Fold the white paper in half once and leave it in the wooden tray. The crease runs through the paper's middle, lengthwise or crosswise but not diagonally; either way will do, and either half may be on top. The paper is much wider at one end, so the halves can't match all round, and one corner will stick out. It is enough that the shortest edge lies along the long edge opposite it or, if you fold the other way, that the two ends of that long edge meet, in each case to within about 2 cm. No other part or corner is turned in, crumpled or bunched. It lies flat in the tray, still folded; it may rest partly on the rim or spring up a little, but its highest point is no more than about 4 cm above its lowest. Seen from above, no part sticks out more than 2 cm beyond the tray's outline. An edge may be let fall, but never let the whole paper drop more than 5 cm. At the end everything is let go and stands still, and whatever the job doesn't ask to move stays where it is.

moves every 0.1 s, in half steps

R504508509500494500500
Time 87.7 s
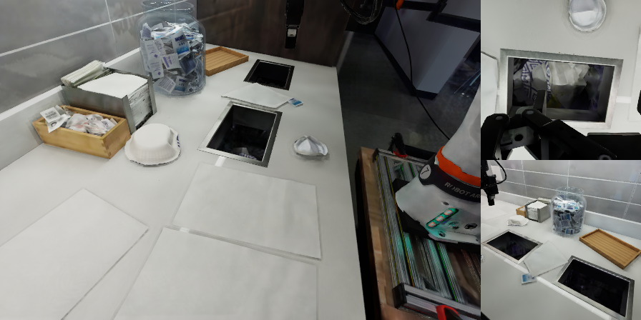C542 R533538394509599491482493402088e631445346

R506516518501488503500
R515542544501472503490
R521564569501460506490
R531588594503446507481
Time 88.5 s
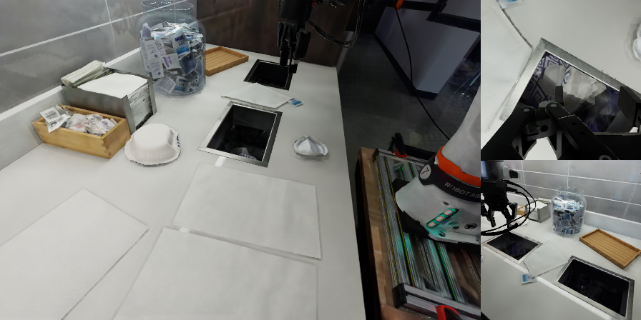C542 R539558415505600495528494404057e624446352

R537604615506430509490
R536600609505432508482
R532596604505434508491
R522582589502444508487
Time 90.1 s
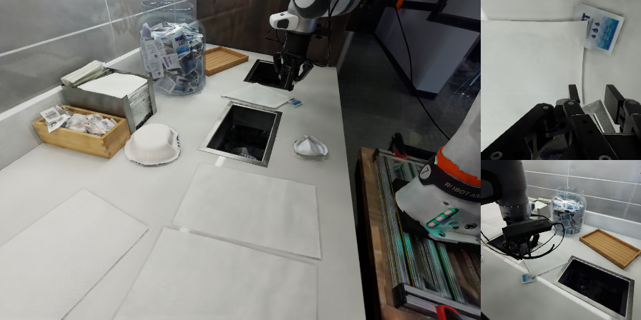C542 R547582440500600500573500432032e608450362

hold
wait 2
R498512499
R497524501
R497544501
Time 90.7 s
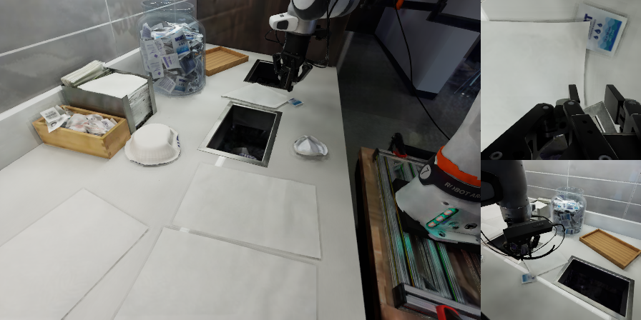C542 R547583440499600500573501432032e607451363

R499562502
R500566500
R503564499
R503552499
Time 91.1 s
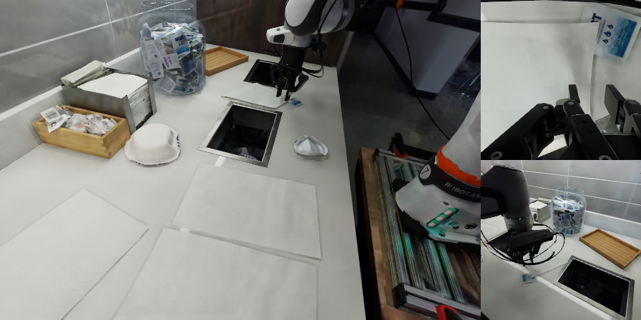C542 R547591441500600500573500432032e602453365

R503542499
R501528498
R501518498
R499508497499498502468
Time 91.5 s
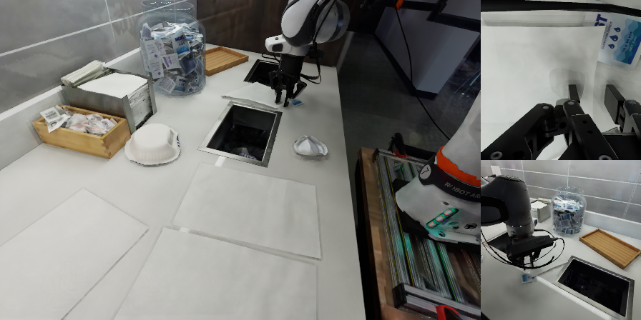C542 R547597441500600500573500432031e598455367

R499502497499498502468
R500500496500498500471
R504502493498500499481
R504502493498500499490
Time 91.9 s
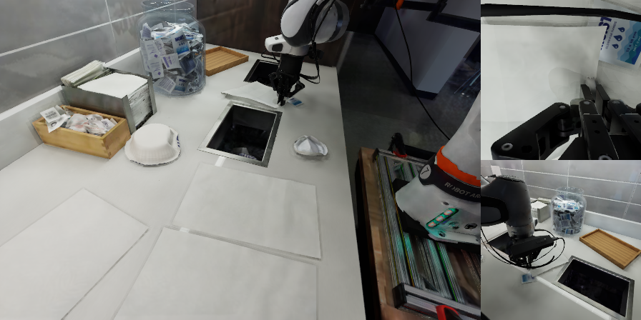C542 R547597441499600500574501432009e598455367

R503500495498500499492
R503500495498500499492
R503500495498500499492
R503500495
R503500495
R503500495
R503500495
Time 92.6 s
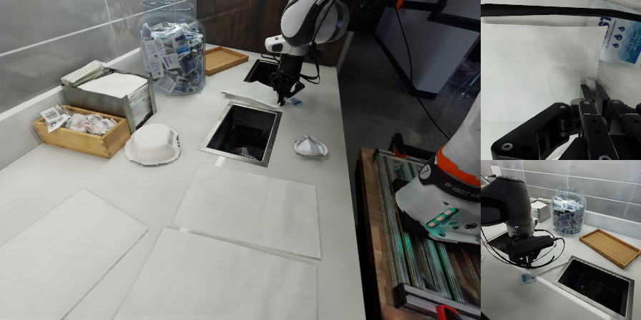C542 R547597441499600500574501432009e598455367

R503500495
R503500495
R502500497
R502500497
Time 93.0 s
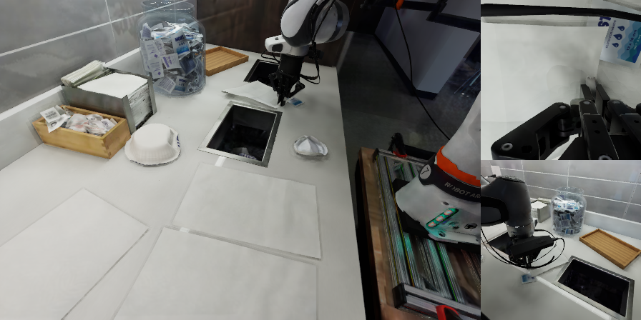C542 R547597441499600500574500432009e598455367

R502500497
R502500497
R502500497
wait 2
R501490498
R500480500502500501492
R497454505504500505492
R491428511507500507492
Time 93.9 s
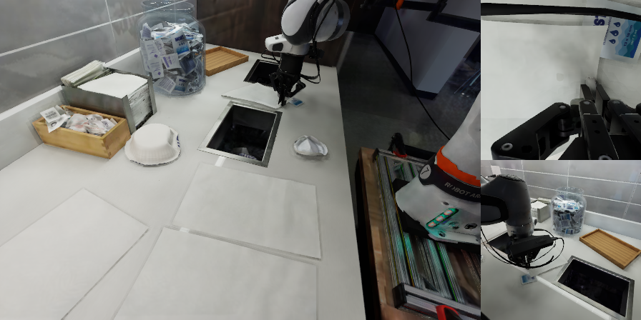C542 R547596440500600499574499433009e599454367

R478394524515502514492
R470370533521504520492
R458360542524504526492
R450360547524504529492
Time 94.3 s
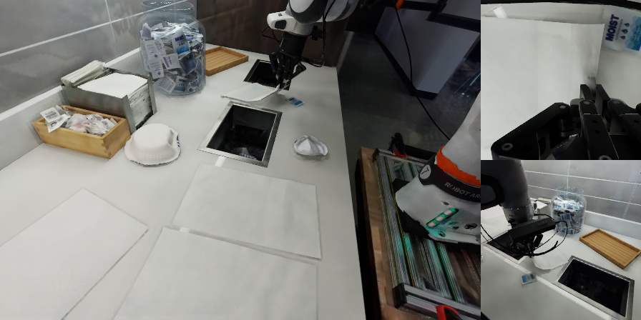C542 R542580445492599506575510434009e607450363

R439370556526504530492
R430382567529506530492
R420394580530506531492
R410402588530506531492
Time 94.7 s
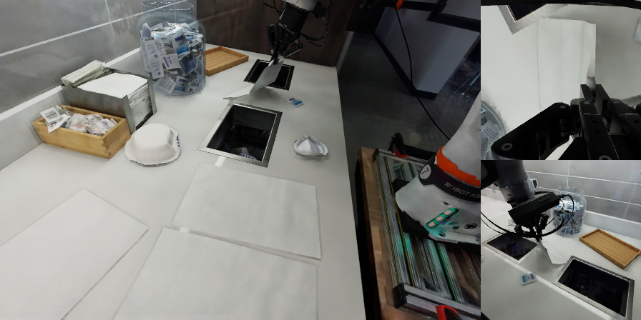C542 R534564453479596518572528436009e613448360

R411416583527504529492
R413428575524504526492
R428448563518502521492
R440464555515502514492
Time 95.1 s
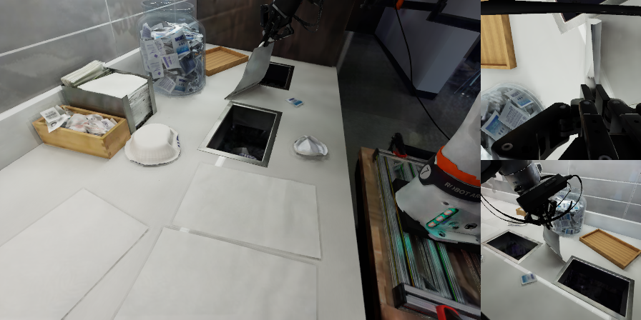C542 R525554460469591526567541438009e612448360

R456480544513500510492
R466486533509500508492
R471490527507500507492
R475488525508500505492
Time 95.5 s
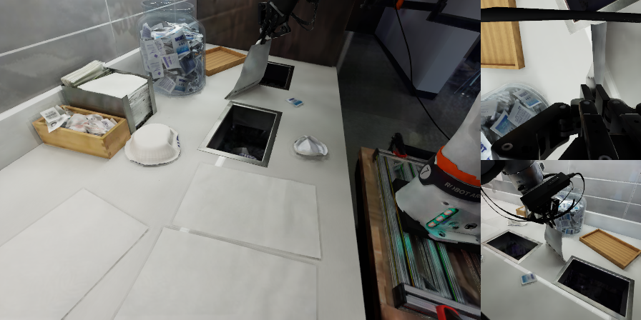C542 R523553462468591527567542438009e611449361

R475486525508500505492
R476486523508500505492
R478490520507500504492
R487496513
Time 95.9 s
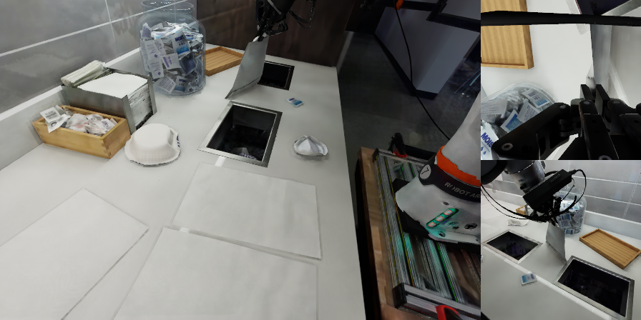C542 R521552464466589530566545440009e610449361

R495500508
R500500504
hold
hold
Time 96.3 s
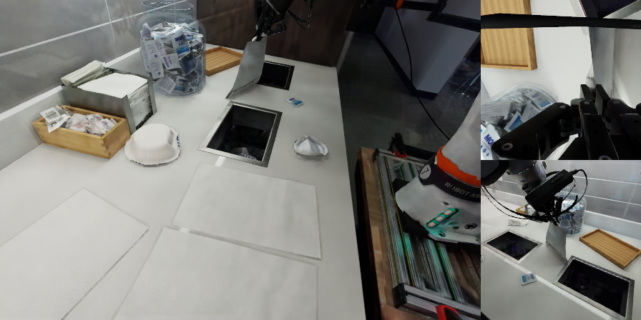C542 R520552465466589531566546440009e609450362

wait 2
R502498497
R502498497
R502498497
R502500497
R502500497
R499496502
R496492507499498502492
R488484523501492503492
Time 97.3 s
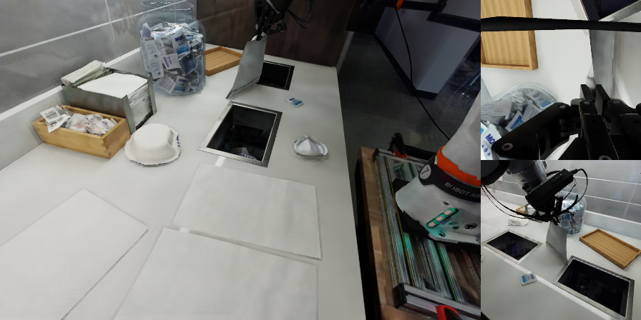C542 R520552466466589531566546440009e609450362

R480478537502488504492
R469470561504486505492
R462470580504486505492
R451472606504490505492
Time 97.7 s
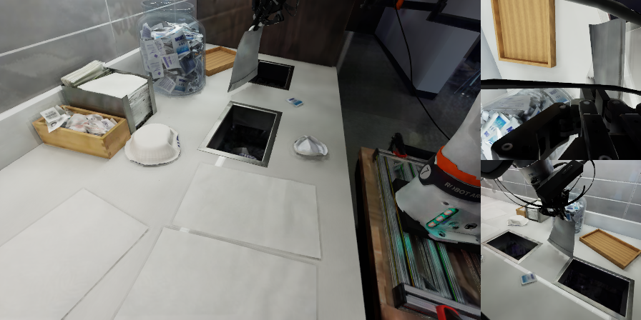C542 R517546471460586531567551446009e607450363

R442476624504494505492
R436486641504496505492
R433496654504498505492
R436504660504498505492
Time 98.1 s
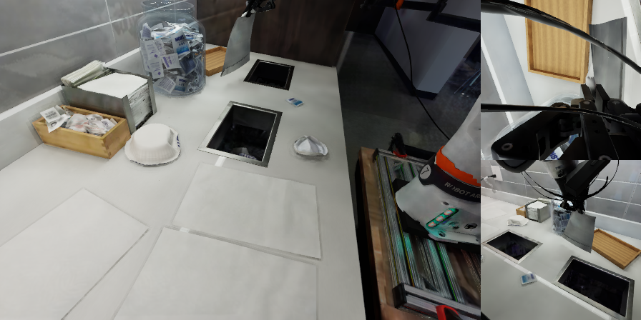C542 R509539491456583534566556450009e597458372

R440508665503498507492
R444514663503498507492
R447520660502498508492
R447538646504498509492
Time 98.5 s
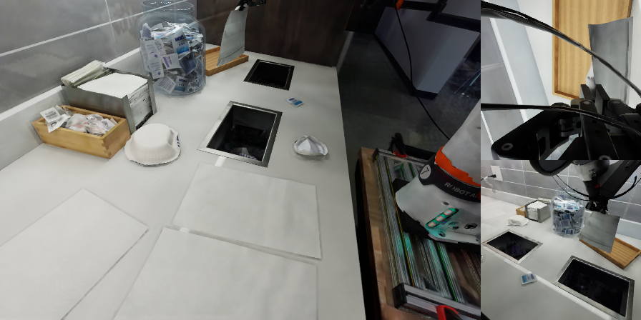C542 R504539513453580537564560452009e589470386

R445554631504498512492
R439568610508498517492
R432576594511498521492
R428576582514500523492
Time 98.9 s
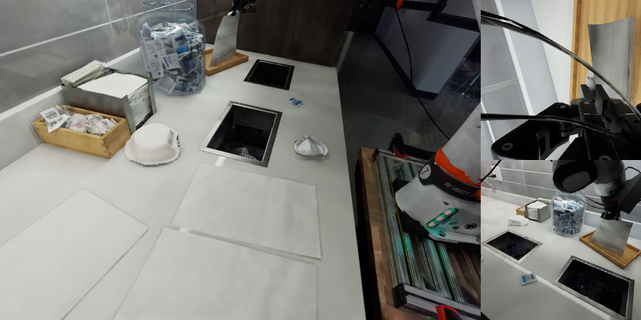C542 R496548526448575540561566455009e584485397

R426574577516500527492
R432578568518500528492
R441582565518500528492
R460588557515502526492
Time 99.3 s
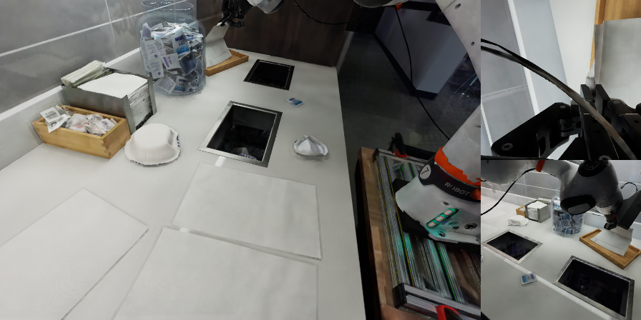C542 R486560533440566545554575462009e581501404

R471590550511502524492
R495584535508502517492
R513576520506504513492
R535560501500504504492
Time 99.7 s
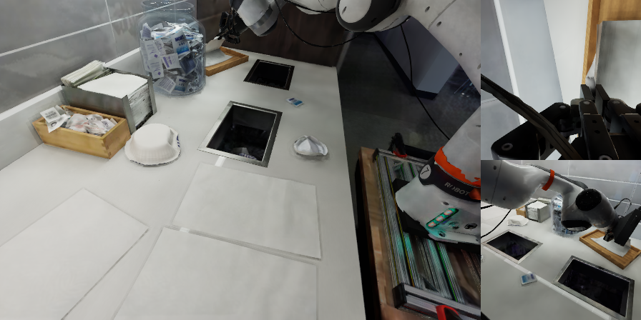C542 R484573536436560548549580465009e581513407

R548546483494502499492
R550540472492502495492
R550538465488500493492e540438511
R541530464489500495492e539442513
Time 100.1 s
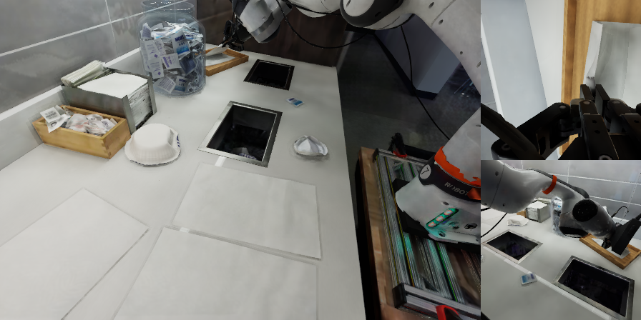C542 R489580535438562548550579464009e583512408

R533524466490498496492
R526514474492500497492
R518506478493500496492
R513502480495500497492
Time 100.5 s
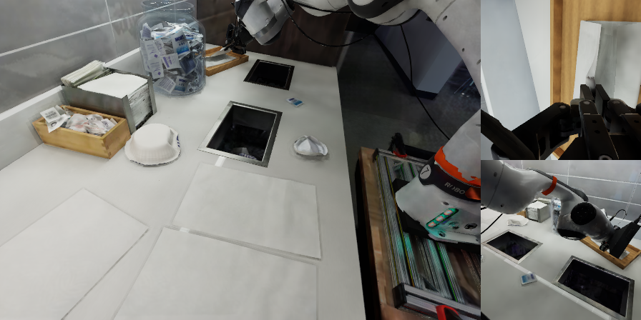C542 R492582533438563547551578462009e585509409

R512502484
R512502484
R513504487
R513504487
